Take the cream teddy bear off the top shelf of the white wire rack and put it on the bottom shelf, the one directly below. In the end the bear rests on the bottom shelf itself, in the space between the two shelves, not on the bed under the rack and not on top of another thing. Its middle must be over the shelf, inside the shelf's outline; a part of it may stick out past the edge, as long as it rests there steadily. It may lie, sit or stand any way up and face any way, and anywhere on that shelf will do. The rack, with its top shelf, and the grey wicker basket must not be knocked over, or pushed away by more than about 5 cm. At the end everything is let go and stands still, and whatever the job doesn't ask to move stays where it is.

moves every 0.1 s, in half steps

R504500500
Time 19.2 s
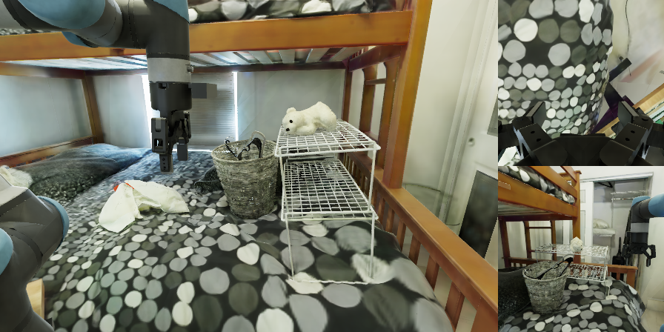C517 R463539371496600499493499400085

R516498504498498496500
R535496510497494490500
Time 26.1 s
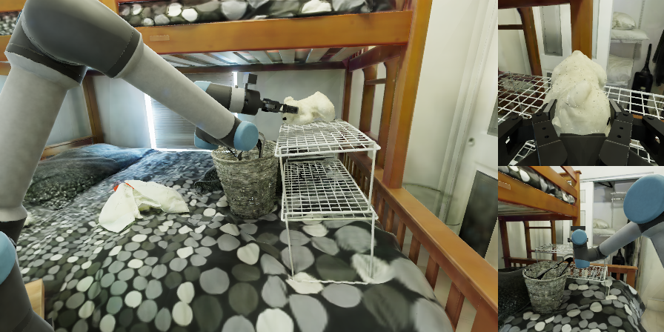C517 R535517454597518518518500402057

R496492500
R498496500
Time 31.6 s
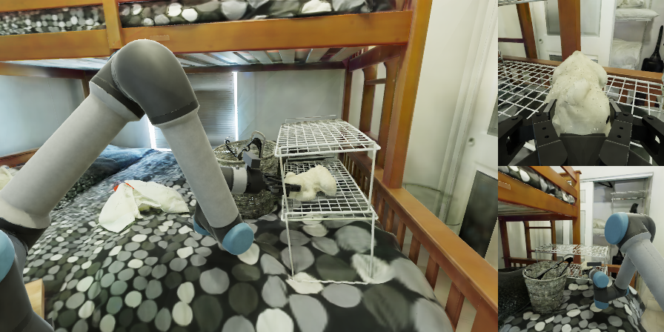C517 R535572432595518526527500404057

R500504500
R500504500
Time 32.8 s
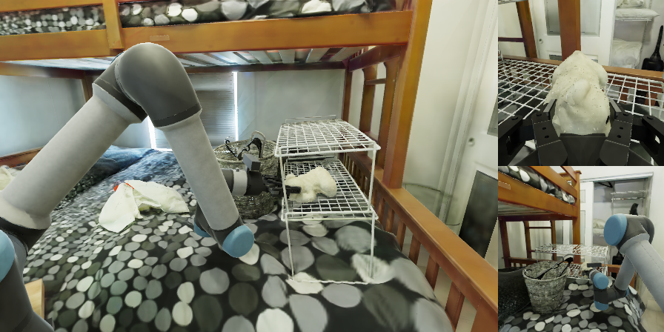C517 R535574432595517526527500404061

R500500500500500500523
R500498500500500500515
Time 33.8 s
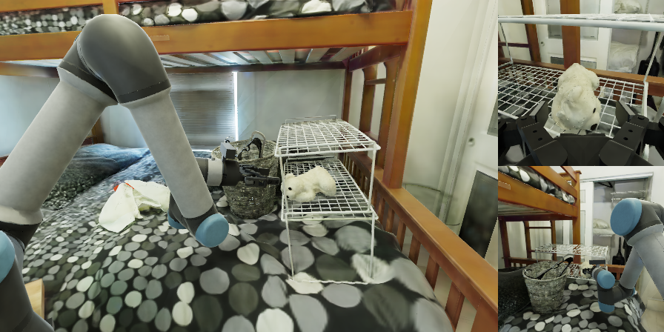C517 R517563426595518526527499404079

R433454485
R445462486
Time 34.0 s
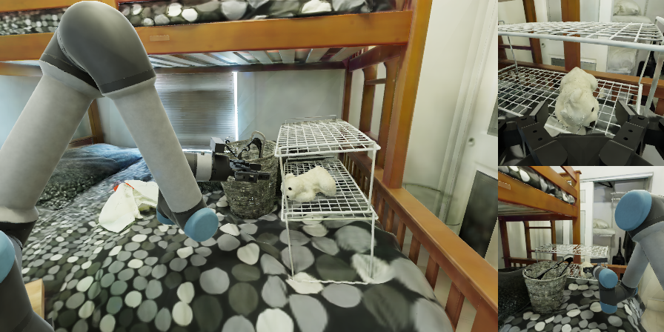C517 R512560425595517526527499404079

R471478493
R484488498
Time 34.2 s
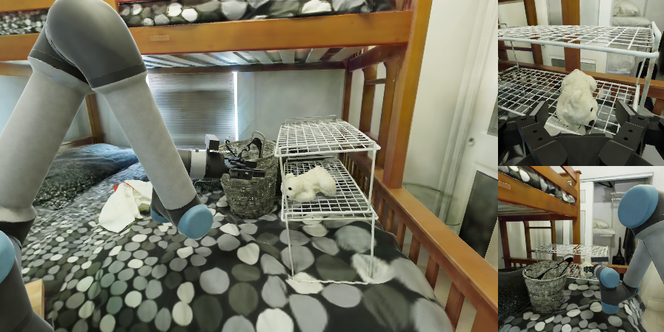C517 R509557424595517526527499404079

R498498502
hold
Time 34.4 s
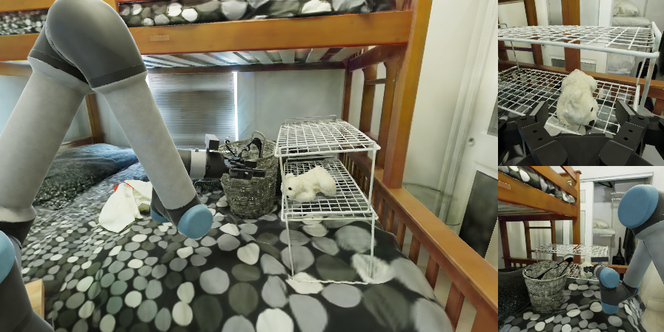C517 R509557424595517526527500404079

hold
hold
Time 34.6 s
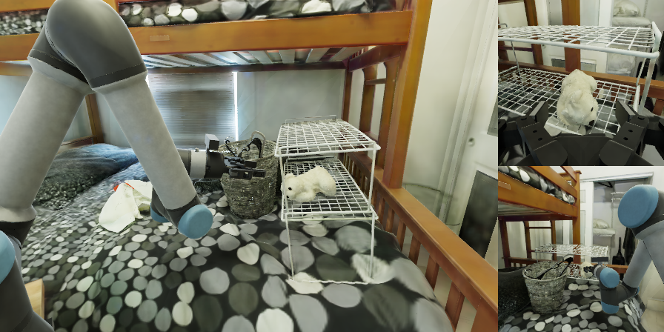C517 R509557424595517526527500404079

hold
hold
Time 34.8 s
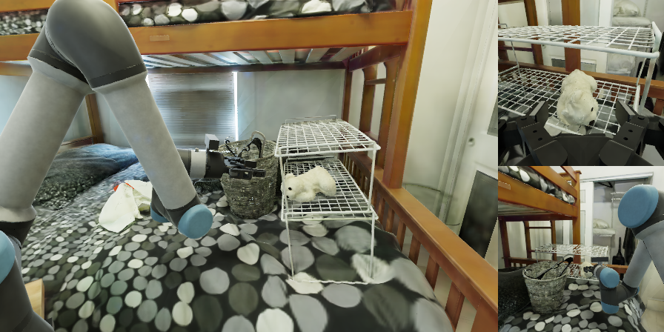C517 R509557424595517526527500404079

hold
hold
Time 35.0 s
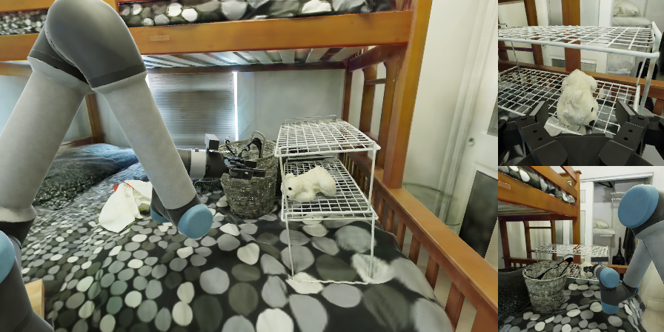C517 R509557424595517526527500404079

hold
hold
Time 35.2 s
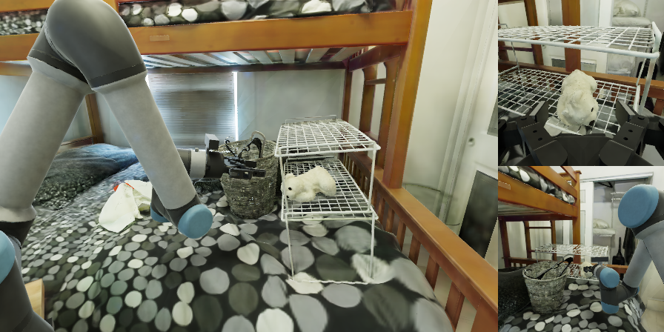C517 R509557424595517526527500404079

hold
hold
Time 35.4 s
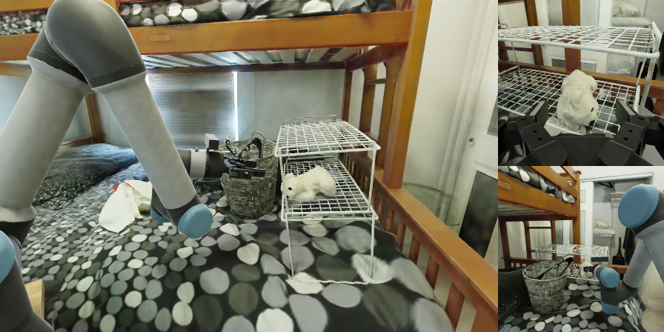C517 R509557424595517526527500404079

done
